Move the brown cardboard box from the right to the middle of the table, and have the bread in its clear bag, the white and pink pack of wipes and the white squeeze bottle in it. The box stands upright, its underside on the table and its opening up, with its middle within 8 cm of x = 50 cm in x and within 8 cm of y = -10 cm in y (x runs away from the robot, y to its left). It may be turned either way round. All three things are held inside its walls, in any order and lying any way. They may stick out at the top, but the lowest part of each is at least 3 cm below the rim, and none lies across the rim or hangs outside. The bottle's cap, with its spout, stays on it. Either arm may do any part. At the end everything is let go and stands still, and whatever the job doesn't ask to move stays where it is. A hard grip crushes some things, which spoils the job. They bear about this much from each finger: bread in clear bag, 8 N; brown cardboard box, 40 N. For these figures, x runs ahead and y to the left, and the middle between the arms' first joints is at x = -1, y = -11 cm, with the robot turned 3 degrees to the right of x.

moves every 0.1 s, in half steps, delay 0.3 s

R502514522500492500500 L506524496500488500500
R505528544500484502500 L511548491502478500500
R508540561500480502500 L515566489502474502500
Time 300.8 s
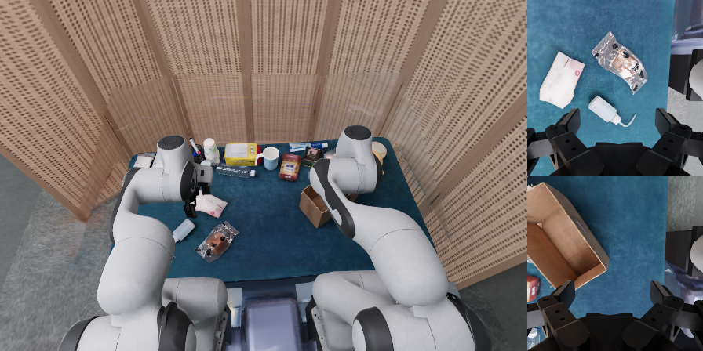C556 R559730381503600498503498400085e563644266 L433733373500600496506496400085e439645258

R508538559500480502500 L515562491502474502500
R506530555500480500500 L515556493502474500500
R506532553500482500500 L512558495502472500500
R508534557500482500500 L513562491502472500500
R508536557500480502500 L515560493502474502500
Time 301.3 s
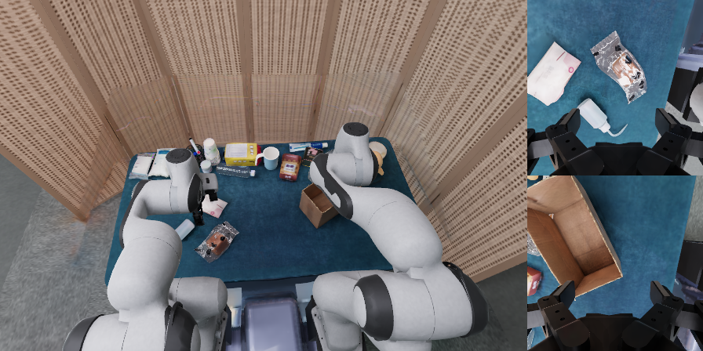C556 R561739395502600499522499403085e564639281 L437749370500600497531497405085e441644260

R508532555500480502500 L515558493502474500500
R508532557500482502500 L513560493502474500500
R506534555500482502500 L513560493502474500500
R504534556500480502500 L515560491502474502500
R505532550502482502500 L515554493502476500500
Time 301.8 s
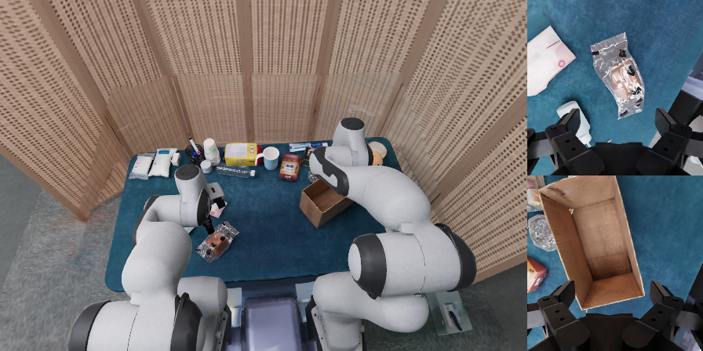C556 R563747407501600499538499407085e564637297 L440762368500600498552498414085e443642265

R505526544502486502500 L510544495502480500500
R504520532500488500500 L506536496502484500500
R501510520500494500500 L504520498500490500500
R501508516500496500500 L504518498500492500500
R503510514500494502500 L504516500500492500500
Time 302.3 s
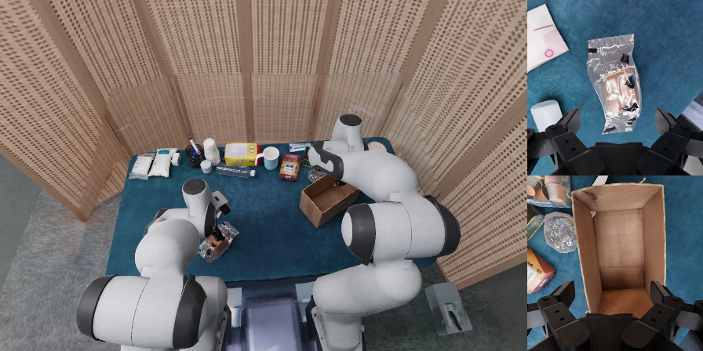C556 R564755419500600500551500414085e563638311 L443775365500600500568500426085e444640273

R503512518500494502500 L506520498502492500500
R503512518500496500500 L504518498502492500500
R501508514500496500500 L504514498500494500500
R501508514500496500500 L504514498500494500500
R503508514500496500500 L504514500500494500500
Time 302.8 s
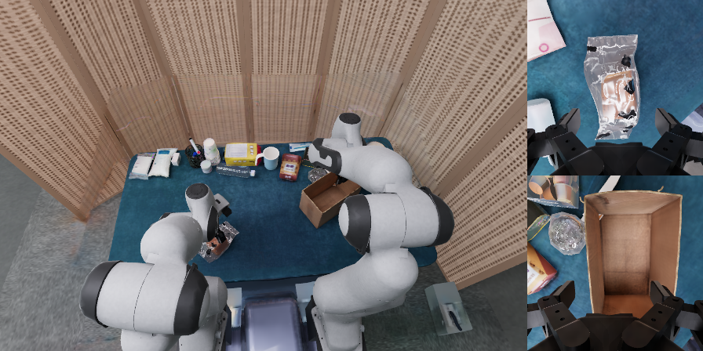C556 R564757423500600500555500417085e563639317 L444779365500600500573500432085e444639279

R503508512 L502512500
R502504506 L502508498
Le512500503
hold
hold
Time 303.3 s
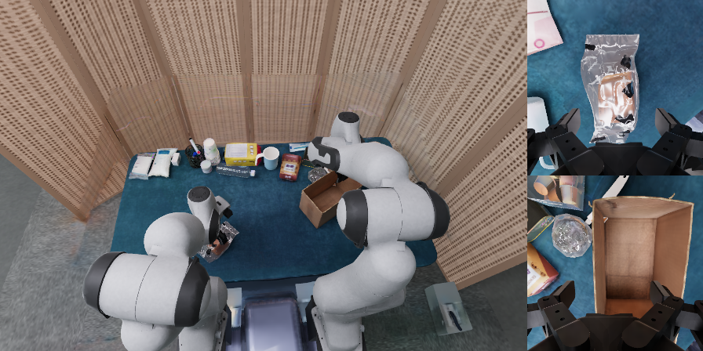C556 R565759425500600500557500418085e563640320 L444782364499600500575500434085e445638281

hold
hold
hold
hold
R498504504 L500504502
R495508508500498500500 L500506502500498500500
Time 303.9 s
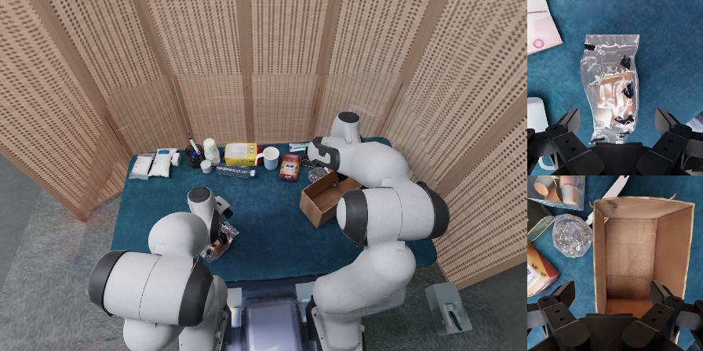C556 R565759425500600500557500418085e562640320 L444782364500600500575500434085e446638282

R495512510 L500510502
R495512510 L500512502
R495510510 L500512502
R493510510 L500512502
R493510510 L500510502
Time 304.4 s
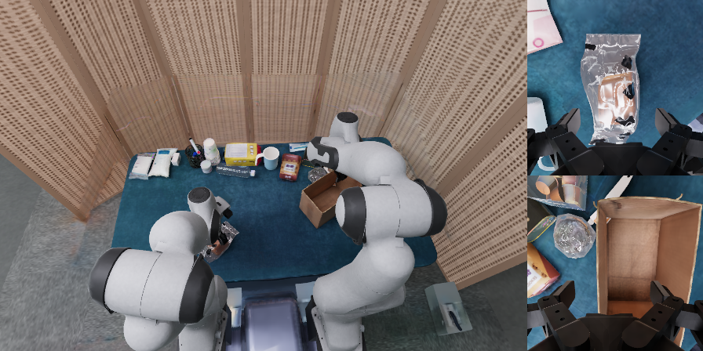C556 R564761427500600500558500419085e562641323 L444784365500600500576500435085e446638284

R495510510 L502510502
R495506508 L500508502
R496508506 L500510502
R496510504 L500510502
R496514506 L500512502
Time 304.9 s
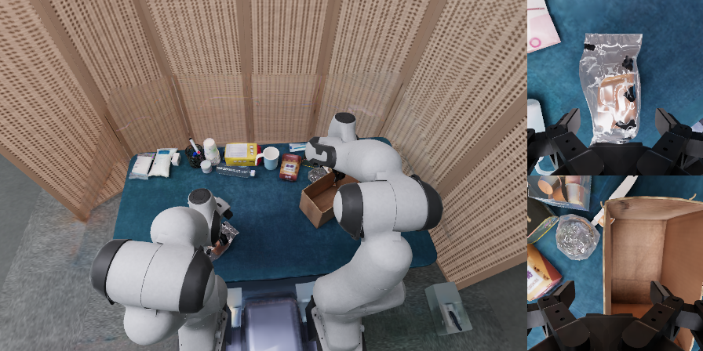C556 R563763429500600500558500419085e562642326 L444785365500600500576500435085e446638288

R495514508 L500512502
R495512508 L500512500
R496512506 L502510500e507500517
R496512506 L500510502
R496510504 L500508502502500498500
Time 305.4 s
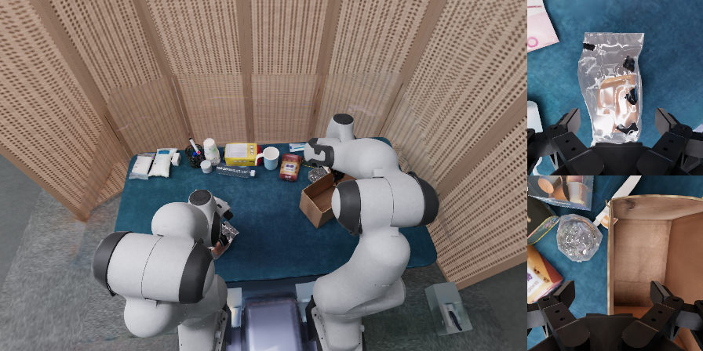C556 R562766431500600500558500419085e561643329 L444788365500600500576500435085e445638291

R498510502 L500510502
R500510500 L502512500
R500514500 L502512498
R498516500 L502512500
R498516500 L500510500
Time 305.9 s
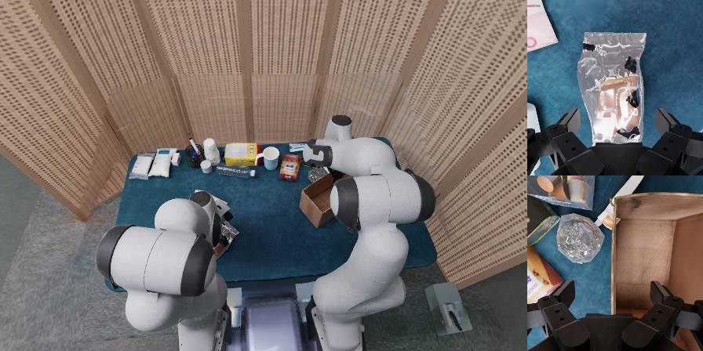C556 R562769431500600500558500419085e561644331 L444790365500600501576500435085e446638295

R498514498 L500512502
R500514498 L500510502
R500508498 L502506502
hold
hold
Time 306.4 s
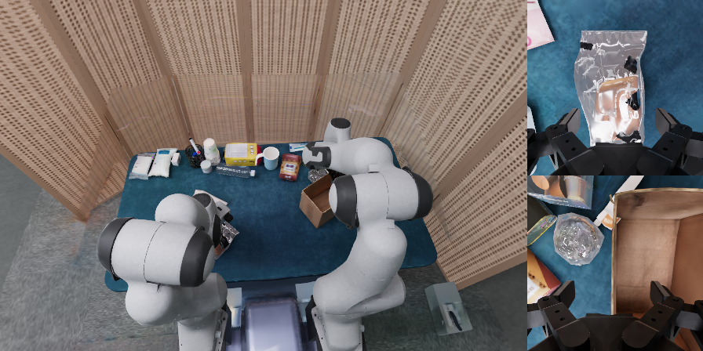C556 R562773431500600499558500419085e561645333 L444792365500600501576500435085e445638299

hold
R500498500500498500460 L500502500500500500460
R500498500500498500460 L500502500500500500460
R500500498500500500460 L500502500500500500461
R500500498500500500460 L500500500500500500470
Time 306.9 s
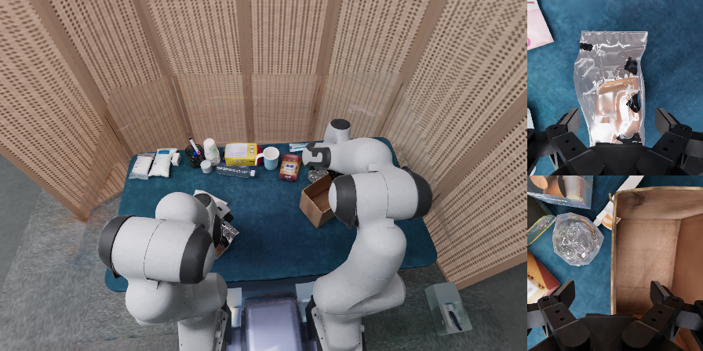C556 R562773431500600500558500419081e561645333 L444792365500600501576500435082e444638300

R498500500500500500460 L500500500500500500479
R498498502500500500460 L500500500500500500488
R500500502500500500460
R502500500500500500461
R500500500500500500470
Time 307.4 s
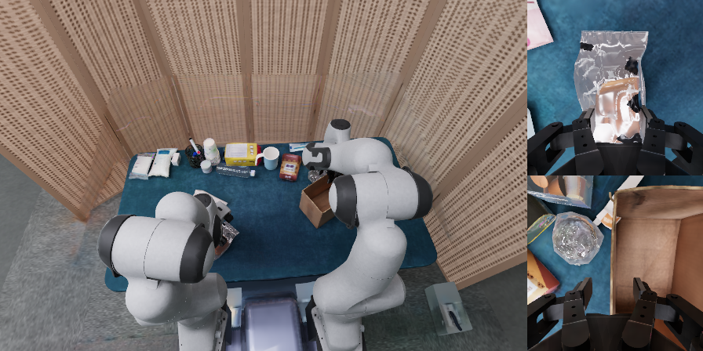C556 R561773431500600500558500419038e561645333 L444793365500600501576500435044e444638300

R500500500500500500479
R500500500500500500487
hold
hold
hold
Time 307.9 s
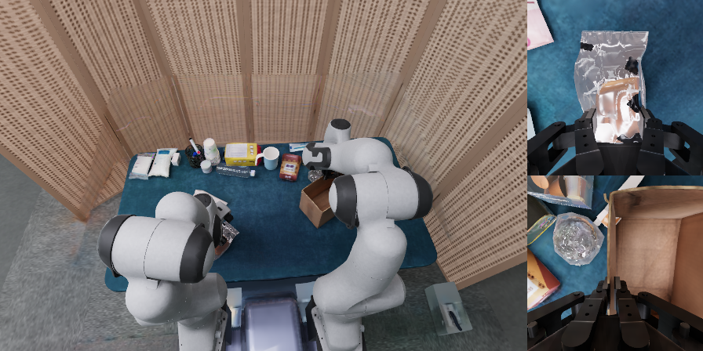C556 R562773431500600500558500419004e561644331 L444793365500600501576500435044e445638295

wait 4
R497480488 L500468500
R494460476 L500436500
R492432471 L500410500
R496420478 L502416496
R499416488 L500426498
R499416490 L500424502
R499414492 L500418502
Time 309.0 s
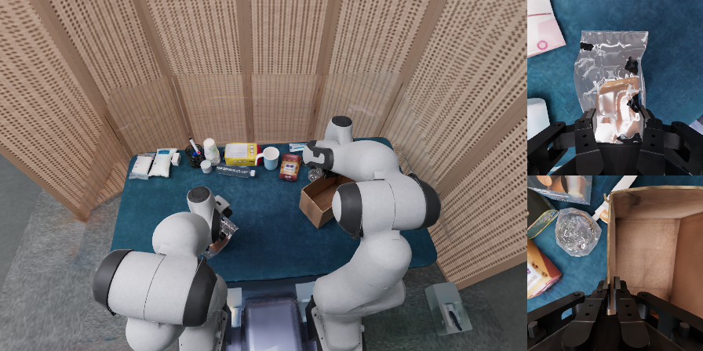C556 R560761427499600500559500419004e561641324 L444778365500600501576501435044e448640277

R499414490 L500420498
R500450494 L500454498
R500486498 L500484500
R500510502 L500504502
R502504504 L500500504
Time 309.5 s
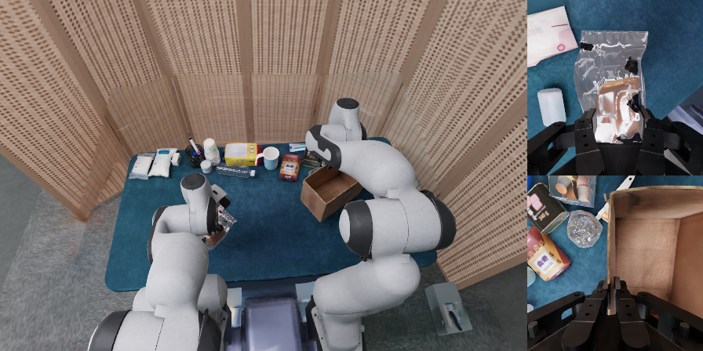C556 R560740425499600500559501419004e563638313 L444760365500600501576501435044e451646258

R502494500 L500496504
R502496498
hold
hold
hold
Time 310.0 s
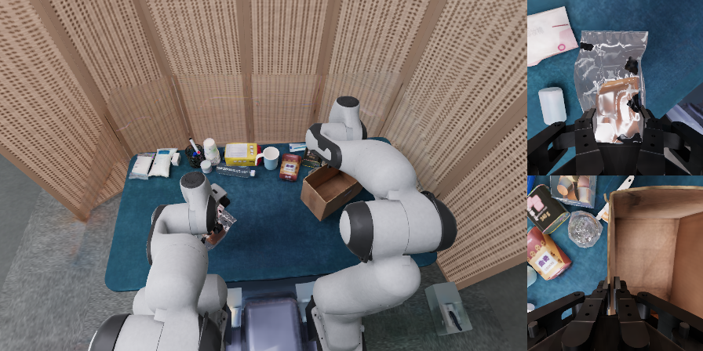C556 R560742425500600500558500419004e562638313 L444761365500600501576500435044e451647257

hold
R472502504500506500496 L500496500
R443504506500512500496 L500494500
R423504509500514500496 L500490498
R429504509500514502496 L500490498
R439504510500514502496 L500490498
R435504512500514500496 L500492500
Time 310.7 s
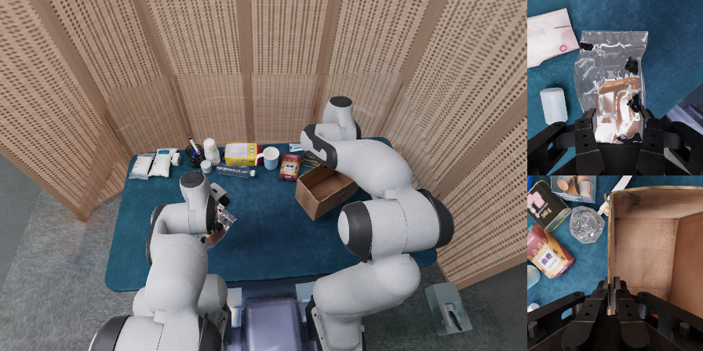C556 R549743426500600500551500414004e561639314 L444759365500600501576501435044e451647256

R429504511500514500496 L500492500
R431502509500514500496 L500490500
R435502510500516500496 L500490498
R433504507500516500496 L500490498
R431504509500514500496 L500492500
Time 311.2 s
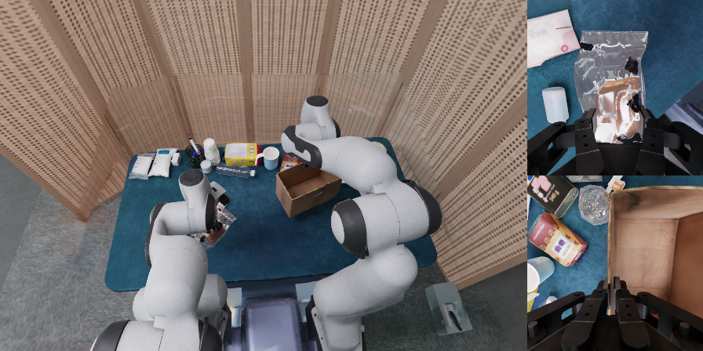C556 R534744428500600500541500409004e558640318 L444757365500600501576501435044e451648255

R435504508500514500496 L500490500
R435502510500514500496 L500490500e514504497
R435502510500514500496 L500490498e514506495
R433504509500514500496 L502492498
R433504509500514500496 L502492500
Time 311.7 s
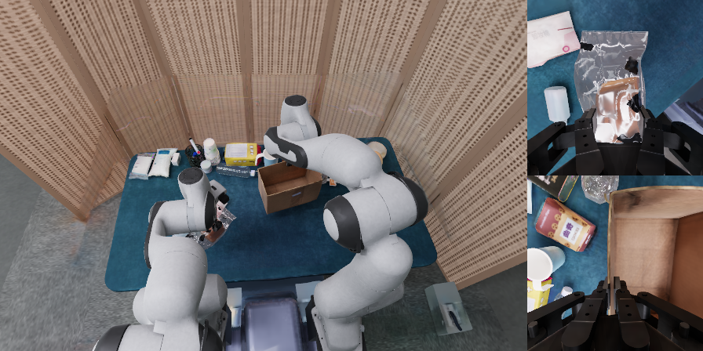C556 R515745430499600500526500404004e553642324 L444755365500600501576501435044e452649253

R435508508500514500496 L504490500
R435510508498514498496 L502490500
R445528506498512498496 L500490498
R453542507500510500496 L500492498
R474558506502506500496 L500492500
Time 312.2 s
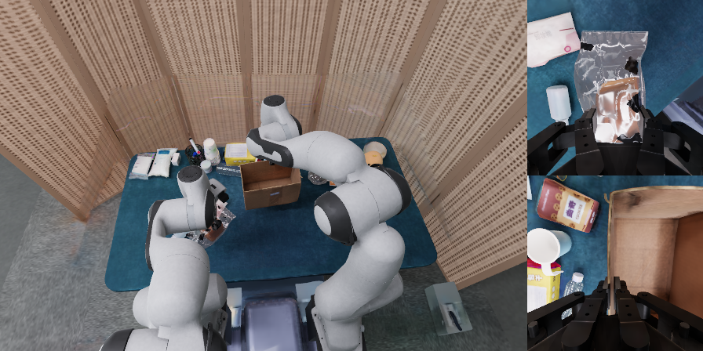C556 R499747432499600500515500401004e549645330 L444753365500600501576501435044e454650252

R488562503 L500490500
R496560500 L500490500
R498552500 L500492498
R498538502 L500494498
R498530502 L500496498
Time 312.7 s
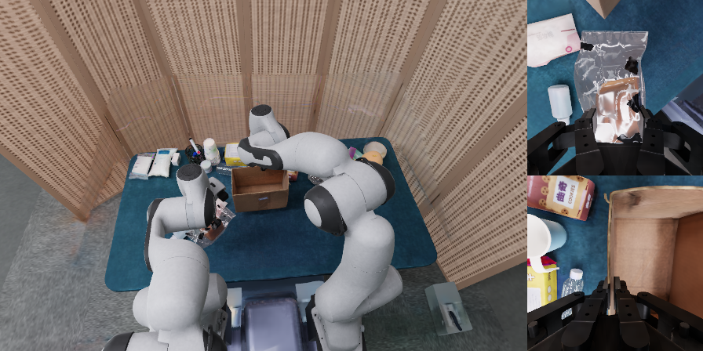C556 R493761433500600500510500401004e545649337 L444751365500600501576501435044e454651251

R498524500 L500494500
R500522500 L502494500e512504501
R500518500 L500496500e514504501
R498514500 L502496498
R498514500 L502496500
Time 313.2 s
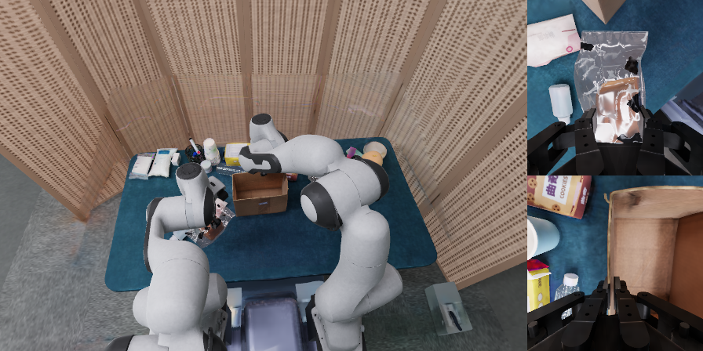C556 R493769433500600500510500401004e544651340 L444749365500600501576501435044e454651250

R498514500 L504496500
R500514500 L502496500
R500510500
R498506500500500500526
R498506498500500500526
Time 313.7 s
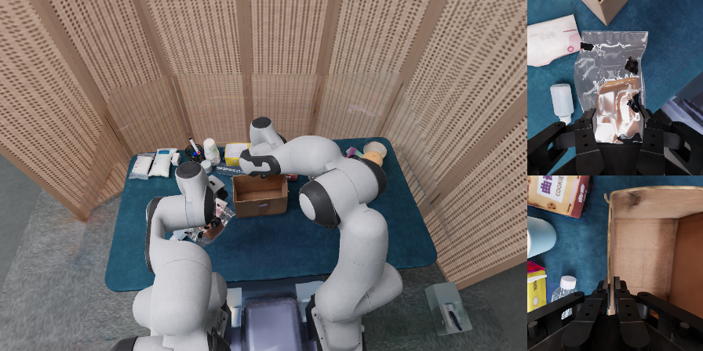C556 R493773433500600500510500400004e543652342 L444748365500600501576501435044e456652250

R498506500500500500524
R498502500500500500516
R500500500500500500508
hold
hold
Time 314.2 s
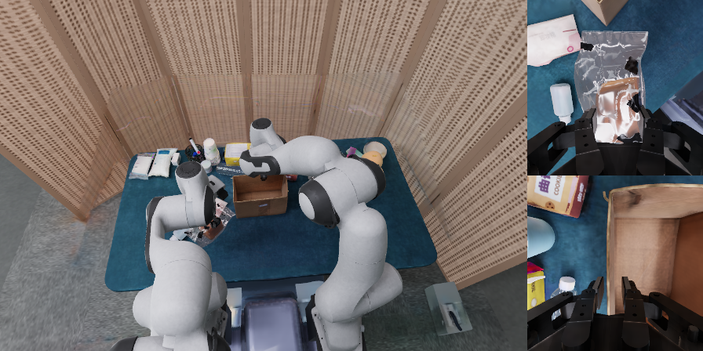C556 R492774433500600500510500400030e543652342 L444748365500600501576501435044e456651250

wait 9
R500470500 L511500511500504500500
R500440500 L521500521500508500500
R500418498 L528500532500512500500
R500452498 L517502521500506500500
R517468493 L518502523500508502500
R533464490 L526502532500514502500
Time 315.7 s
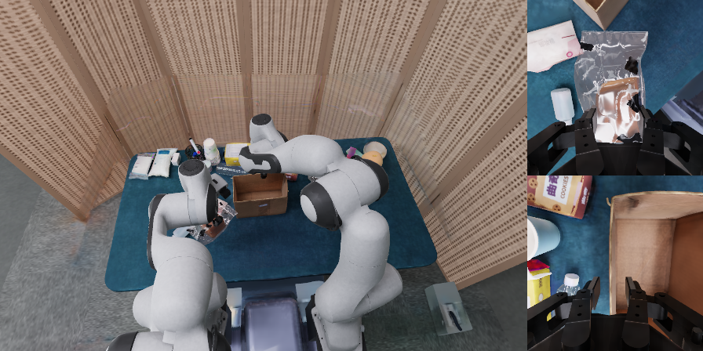C556 R492763433500600501510501400030e544650339 L447748368500600501572500431044e455650253

R531458490 L524502530500510500500
R537474483 L522504532498510500500
R548500479 L526502534500514502500
R566496478 L541500545500516502500
R566482478 L539502547500516500500
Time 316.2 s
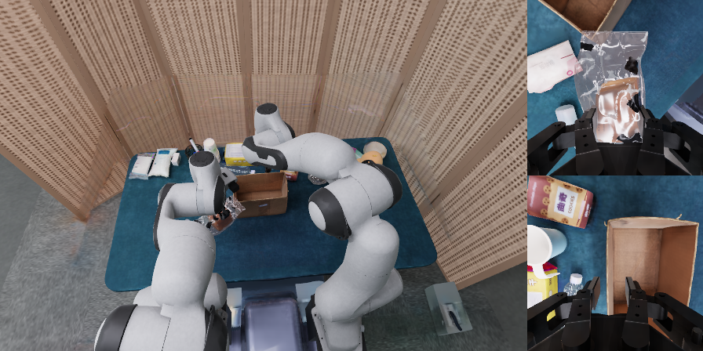C556 R498754431500600500510500400030e548645331 L452748374500600501565500424044e453645263

R558484474 L533502544500516500500
R560492474 L535502545500518500500
R564490478 L537502545500518502500
R562488478 L535502545500516502500
R560488476 L535502543500516500500
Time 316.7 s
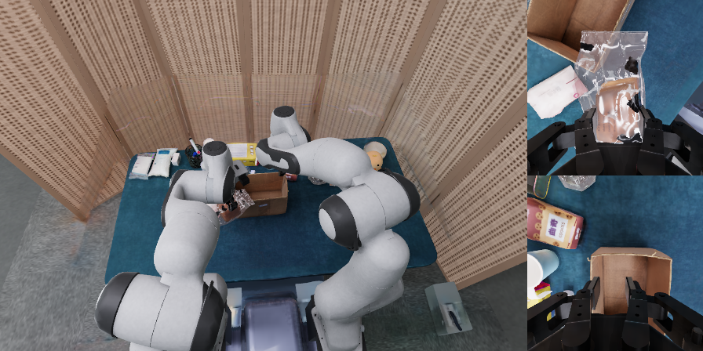C556 R516752424500600500510500400030e554641322 L463748386500600500551500414044e451640276

R560490476 L535502543500516500500
R562488478 L535504545500516500500
R562488478 L537504545500516502500
R562488476 L537504547500516500500
R562490474 L535502545500516500500
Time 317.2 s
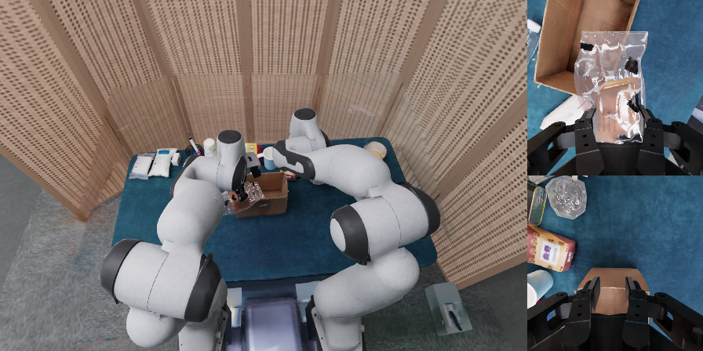C556 R531749419500600500510500400030e558639313 L472748396500600500539500408044e449638288

R562488476 L535502545500518500500
R562488476 L535502545500518502500
R558488478 L533502540500514500500
R549492481 L528504534500512500500
R537494487 L522504526500510500500
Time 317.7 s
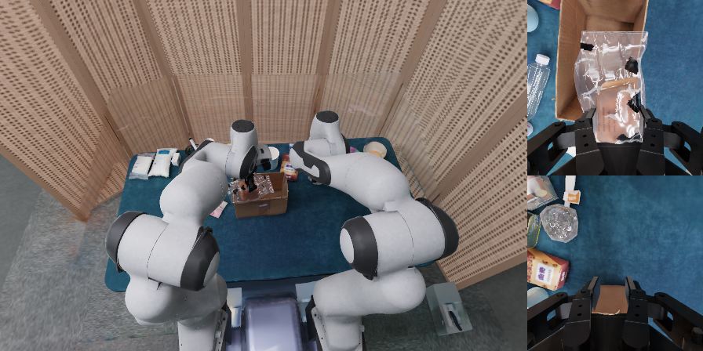C556 R547746414500600500510500400030e562637305 L481748407500600501523501403044e447638301

R521496493 L513502515
R519496493 L511502513500504502500
R519496491 L509502513500506502500
R525496490 L515504513
R521496493 L511504513498504500500
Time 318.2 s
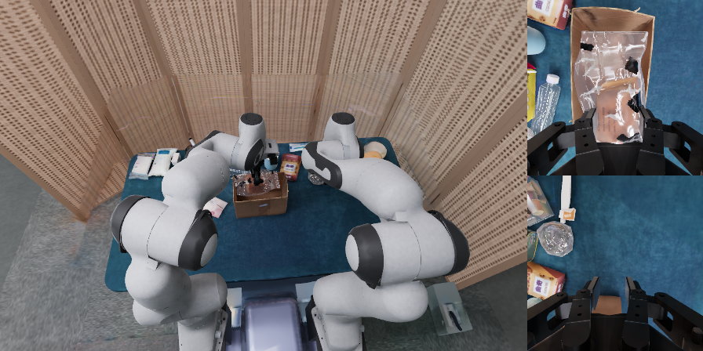C556 R555745411499600500510500400030e564637300 L485748413500600501516501401044e445639310

R514496495 L509502511
R514496495 L509502511500504500500
R517496493 L509504511
R517498493 L509504509500504500500
R510500497 L508504507
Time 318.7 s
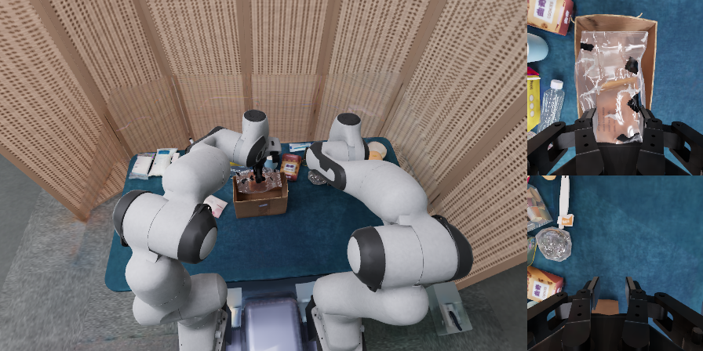C556 R559744409499600500510500400030e564637298 L488747415500600500512500401044e445640313

R504498498 L504504502
hold
hold
hold
hold
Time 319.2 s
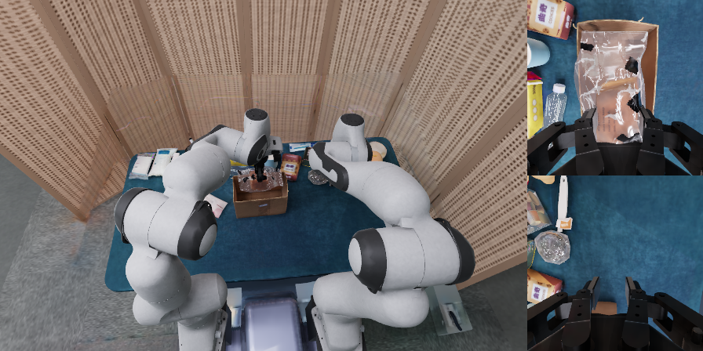C556 R561744408499600500510500400030e564637297 L489748417500600500510500401044e445640315

hold
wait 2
L502526500502502500500
L502552500502504500500
L502572498
L498568502
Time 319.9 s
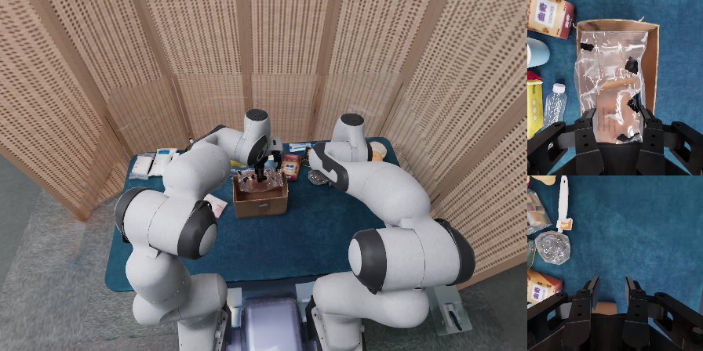C556 R561744408500600500510500401030e564637297 L489749417500600500510501400044e444641317

L498558504
L500558500
L502560500
L500552500
L498536502
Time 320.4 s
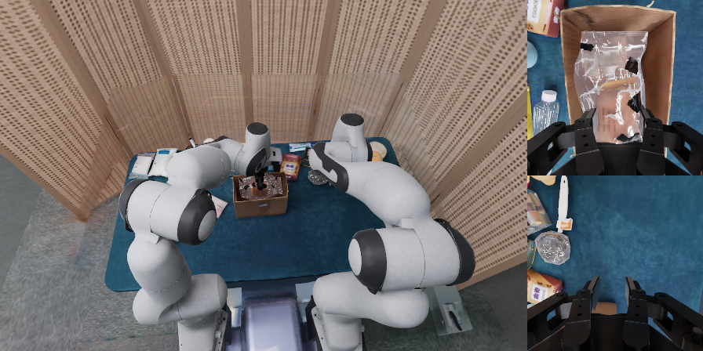C556 R561744408500600500510500401030e564637297 L490768416500600501508501400044e443644325

L498528500
L500524500
L500524500
L500514502
L498508502
